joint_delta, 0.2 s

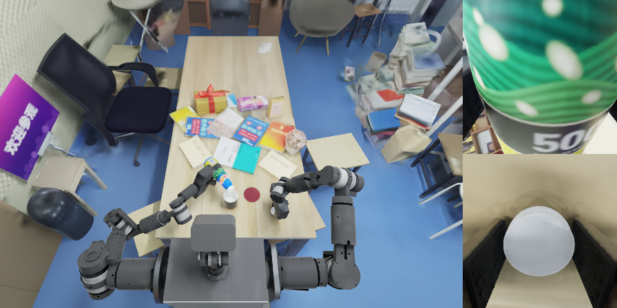R joints 15 83 115 91 119 -29 -41, 368 -277 24, 0 0 -100, -99 -16 0, 41. L joints 29 80 152 98 161 62 56, 520 32 176, 76 -52 -40, -23 35 -91, 67. Camera -157 -41 1295, 57 -1 -82, -1 -100 0

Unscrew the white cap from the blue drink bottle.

R492502498495498504499459 L499500499498501499501459
